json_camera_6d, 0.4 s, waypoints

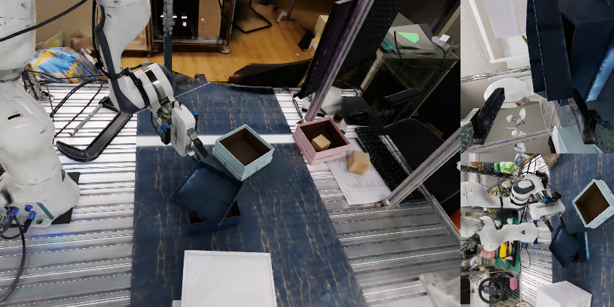R -82 19 844, 58 75 -31, -17 48 86, 73. Camera 773, 15 -65 -74
{"arm": {"position": [-0.082, 0.019, 0.844], "rotation": [-0.793, 0.447, -0.414, -0.175, 0.484, 0.857], "gripper": 0.073}}

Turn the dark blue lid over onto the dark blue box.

{"arm": {"position": [-0.084, 0.020, 0.840], "rotation": [-0.790, 0.431, -0.435, -0.198, 0.494, 0.847], "gripper": 0.053}}
